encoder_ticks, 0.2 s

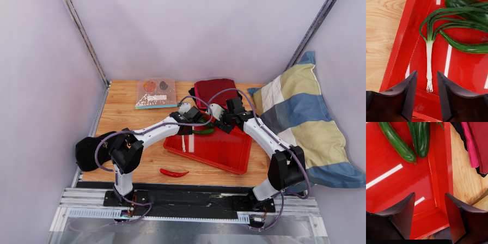R joints 20 91 69 -35 -6 -46, 369 -178 134, 48 28 -83, 84 -42 34, 51. L joints -46 107 85 -44 -27 -45, 333 41 108, 57 6 -82, 8 -100 -1, 34. Camera -166 32 995, 53 1 -85, 3 -100 1
2279,3079,2835,1647,1983,1522,51,1528,3266,3014,1548,1746,1541,34

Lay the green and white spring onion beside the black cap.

2279,3079,2835,1647,1983,1522,52,1534,3289,2969,1617,1752,1549,34
